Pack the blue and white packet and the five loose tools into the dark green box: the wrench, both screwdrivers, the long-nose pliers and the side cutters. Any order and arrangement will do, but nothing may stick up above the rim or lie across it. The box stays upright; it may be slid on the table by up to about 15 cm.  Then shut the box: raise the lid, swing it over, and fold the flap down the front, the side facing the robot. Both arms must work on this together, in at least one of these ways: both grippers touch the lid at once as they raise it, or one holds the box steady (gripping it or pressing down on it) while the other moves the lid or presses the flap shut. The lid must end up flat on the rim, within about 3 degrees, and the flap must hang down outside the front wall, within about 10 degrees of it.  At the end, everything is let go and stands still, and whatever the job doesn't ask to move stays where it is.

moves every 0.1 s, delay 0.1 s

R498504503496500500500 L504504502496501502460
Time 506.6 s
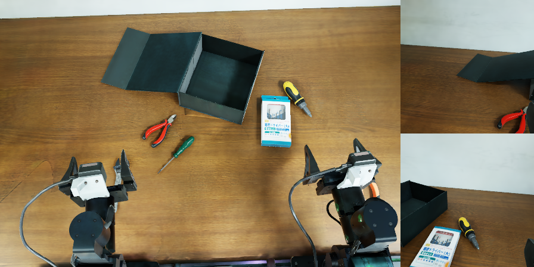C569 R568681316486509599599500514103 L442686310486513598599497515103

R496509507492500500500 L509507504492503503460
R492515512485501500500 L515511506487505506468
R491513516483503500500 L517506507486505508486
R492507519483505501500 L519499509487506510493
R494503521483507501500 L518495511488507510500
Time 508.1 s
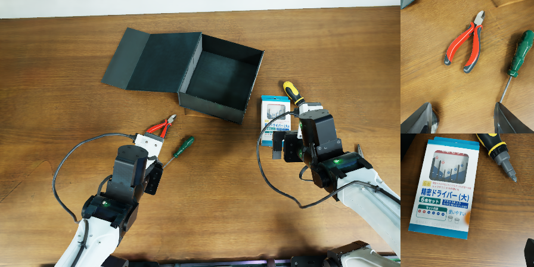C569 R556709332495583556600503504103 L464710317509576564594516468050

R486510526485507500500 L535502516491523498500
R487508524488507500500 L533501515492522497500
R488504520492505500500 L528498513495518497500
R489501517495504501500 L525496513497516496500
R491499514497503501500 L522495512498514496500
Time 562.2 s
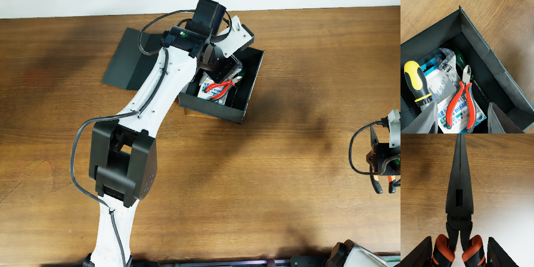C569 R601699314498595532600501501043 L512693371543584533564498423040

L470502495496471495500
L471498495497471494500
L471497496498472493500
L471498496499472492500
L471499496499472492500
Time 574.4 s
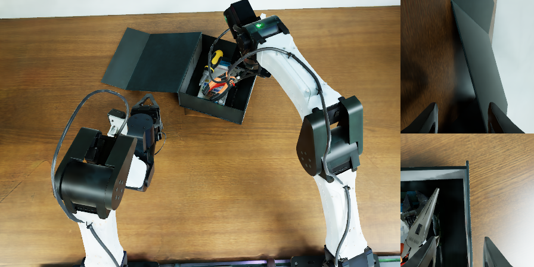C569 R534705378516593533592498461036 L463720359499538593496407538040

R505481499500491502500
R504481499501493503500
R502481499502495503500
R500480498502496503500
R499480499502497504500
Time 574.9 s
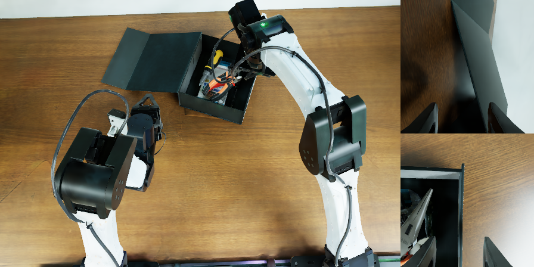C569 R536706378516594532594496467036 L463720359499538593496407538040

R499479499503497504500
R499479499503497504500
R500482500503498503500
R500489501
hold
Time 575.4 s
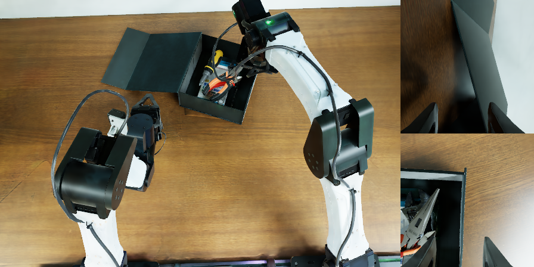C569 R536700378512593535595499469036 L463720359499538593496407538040

R500504499
R500504499
R500503500
R500502500
hold
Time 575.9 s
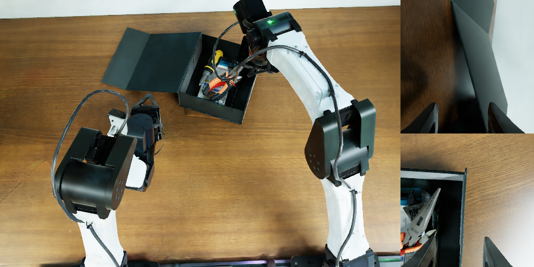C569 R536700378511593535595500469036 L463720359499538593496407538040

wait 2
R500502500
R500502500
R498511498 L500501508
R496520496 L501501517
R496527493 L503499524
R497523495 L504495526
R498515496 L504494521
R498510497 L504496519
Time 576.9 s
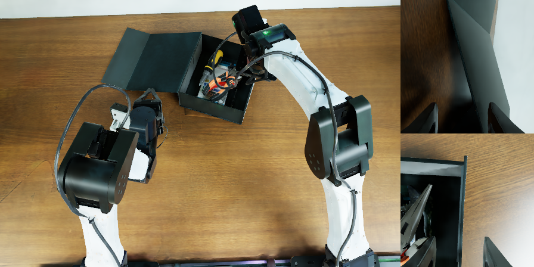C569 R536709377511593534595499469036 L464721365499538592496408538040

R498508498 L505497518
R497506499 L505497518
R497505499 L505496515
R498503498 L505496514
R498502498 L505496514
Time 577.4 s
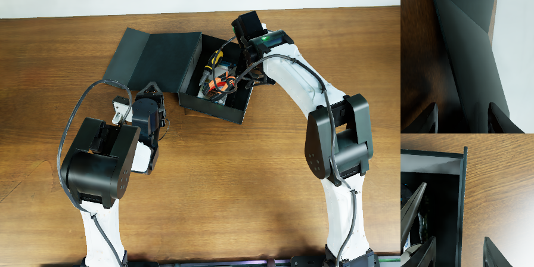C569 R536713377511593534595500469036 L464721369499538592496408538040

R497500499 L504496514
R497499499 L504496514
R497499499 L504496511
R497500499 L503496509
R497499499 L503496507
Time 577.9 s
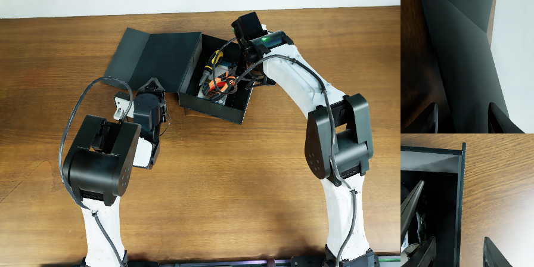C569 R536713377511593534595500469036 L465721372499538592496408538040

R498499499 L503497506
R498500499500500500464 L503497506
R499500500500500500464 L503497506
R500500500500500499489 L502496505
L502498503
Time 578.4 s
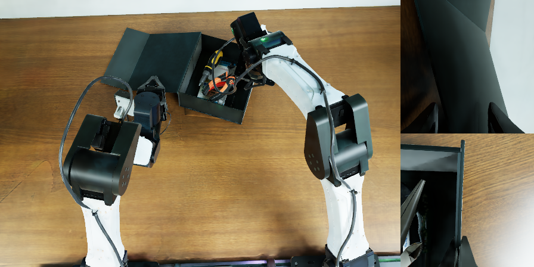C569 R536713377512593534595500468003 L465720373500538593496408538040

hold
hold
hold
hold
hold
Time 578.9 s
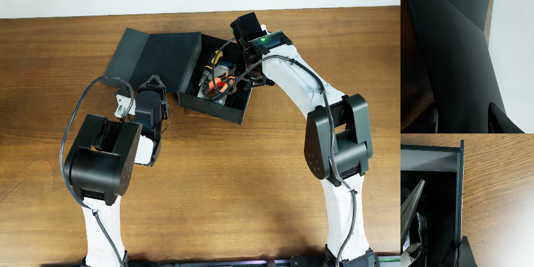C569 R536713377512593534595500468003 L466720374499538593496407538040

hold
L496496500501501504488
L493492501503503508488
L488485503506505515494
L484479504508507521500
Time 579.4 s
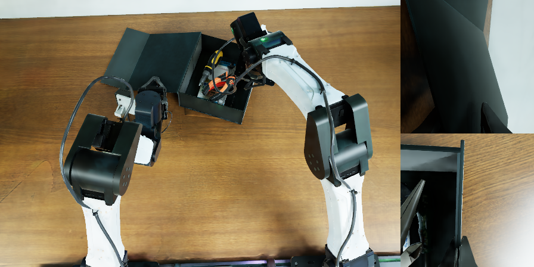C569 R536713377512593534595500468003 L466720374499537593499407537028

L479476504510508525500
L476474502510508527500
L481471499509508528500
L488469496508508529500
L495460496510509529500
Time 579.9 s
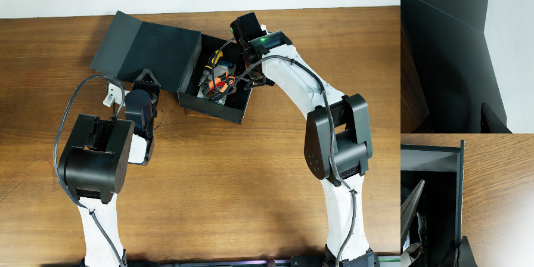C569 R536713376512593534595500467003 L460714376498528596527408527028

L497450496512509529500
L499449496512509529500
L501450495512508529500
L504457494511508527500
L507463492509507525500
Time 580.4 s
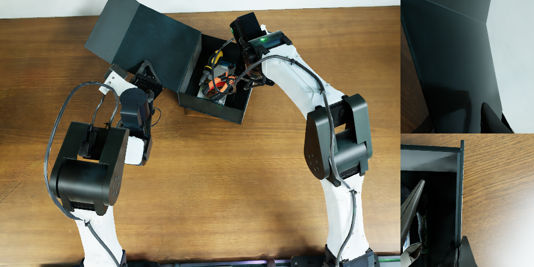C569 R536713377512593534595500468003 L460702376499518598558420515028

L511467490508507523491
L513468489508507521491
L516469489508507521500
L517470489508507521500
R500499500500499500528 L516471489508506521500
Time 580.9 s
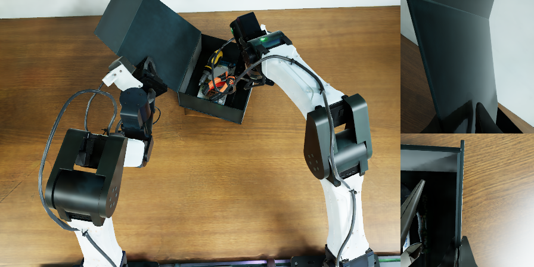C569 R536713377512593534595500468003 L463694375502512599577436507020

R500499500500499500528 L516471488509506520500
R500499500500501502517 L516473488508506520500
R504499500500504503500 L516476487508505520500
R505487501500505503500 L517479487507505521500
R505474501500505503500 L517482486507505521500
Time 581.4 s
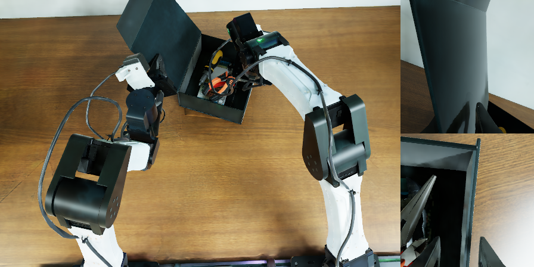C569 R534713376513593534596497473030 L470688374507507600589455497020

R505461502501503504500 L515483487506504519500
R506455502503501505500 L513484487506504518500
R506455501503499505500 L511485488506503516500
R510463497504492508500 L512485487506504517500
R514470495507486510500 L514484487506504518500
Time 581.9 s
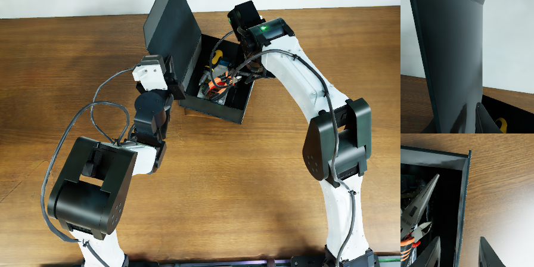C569 R535703375512594533597496476030 L477686372511505599596474490020

R520482489507482511500 L516484486507504519500
R522495483504479509500 L516485486507504519500
R519505480503476508500 L516489486506503520500
R516508479503475508500 L515490486506502520500
R514506479505474508471 L516492485507502520500
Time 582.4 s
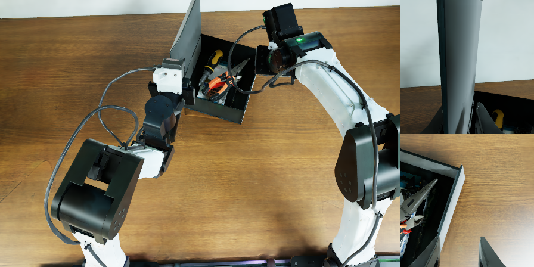C569 R543698374495589544600506499030 L485685369516504599599496484020

R513502480507474508470 L515494486506502520500
R512501480508475508491 L514497486506502521500
R512502479509475508500 L513499487505501521500
R511503479510475508500 L514502487505501521500
R511503478511475507500 L515506488505501522500
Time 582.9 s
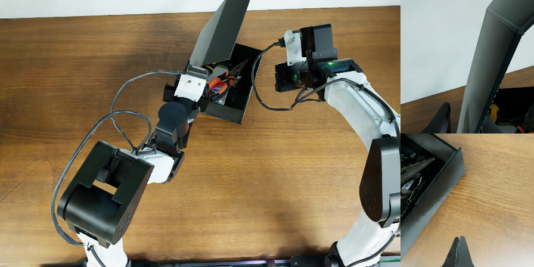C569 R550701370477583550595509529000 L493684366521502598596519479020

R510502478513475507500 L516514488504501525500
R509500478514476507500 L518522488504500528500
R508500478514477507500 L519525488504500529505
R507500478514478507500 L518526489504499530505
R504499480512481507500 L514526491503499529500
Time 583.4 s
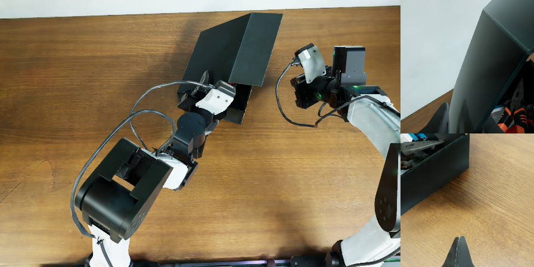C569 R558704366461573556584503554000 L503691361524505597585547476023

R501497481509484507500 L512525493504499528500
R497494485506489507500 L509523494504499525508
R495493488504493507500 L508522493504499524508
R495493489502496506500 L501511484504499516500
R497494490501498506500 L495500476504499509500
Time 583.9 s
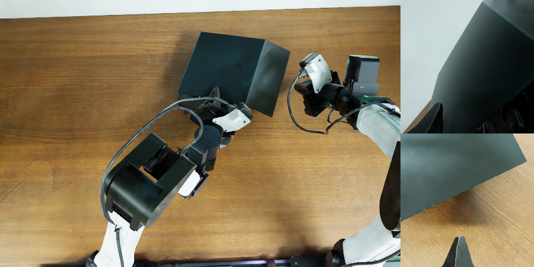C569 R559705364452567556575499566000 L509704357523513596566571475032

R498494490500499506500 L492499479502500505500
R498495490500499506500 L489496478501500504500
R498495493500500506500 L488489479501500502500
R499497496500500504500 L489487477
R499499498499500503500 L492481483502500499500
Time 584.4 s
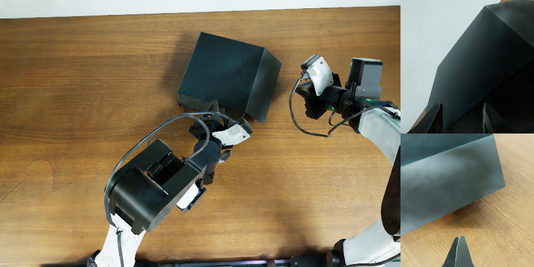C569 R559704362448565556574500568000 L507706349522515597559577475032

L494480489501500499500
L494481493
L495481494500500499500
L495483494
L496482494500501498500
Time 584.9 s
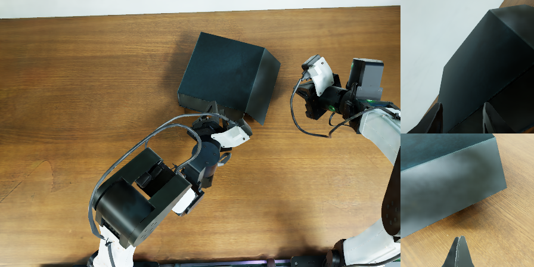C569 R558704362446564556573503568000 L507702347521516596558577475032

L496483495
L496485495500501498500
L496489495
L497490495
L497492496
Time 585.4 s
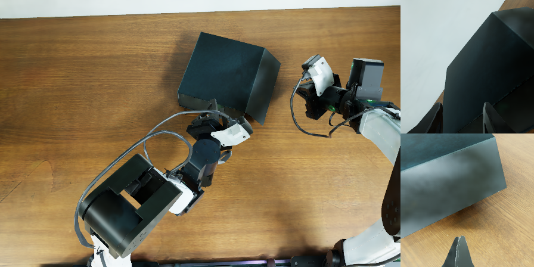C569 R558704362447564556574503568000 L506699347521517596558577474032

L497492496
L497492496
L497492496
L497494496
L498498497
hold
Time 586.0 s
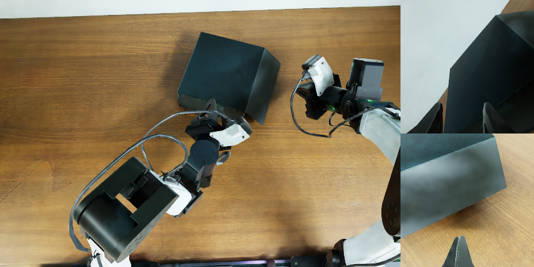C569 R558704362447564556574503568000 L506697346521516596559577474032

hold
hold
hold
L501499500496502500467
L501500500491503500468
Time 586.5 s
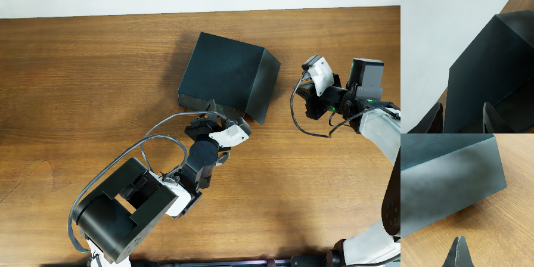C569 R558704362446564555574503568000 L506698345522517596559576473021

L495498514488503499489
L488494531489503497500
L490489534493502495500
L493486536496504495500
L494489538497505496500
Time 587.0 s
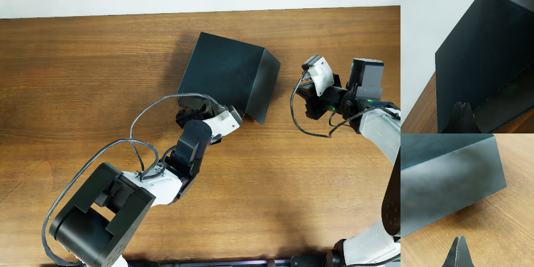C569 R558704362447564556574503568000 L500701351523535591556572458000

L489490545497504497500
L493496535498504498500
L494513530496504500500
L494526530495505502500
L494524526496503502500
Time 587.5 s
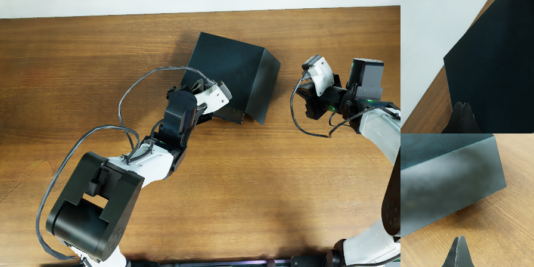C569 R558704362447564556574503568000 L496699363527538589559566454000

R492508504 L497524517498503502500
R484516508 L501523510499503502500
R476526511 L501518509
R467537509496501501500 L499513508
R468538507495502501500 L498505509
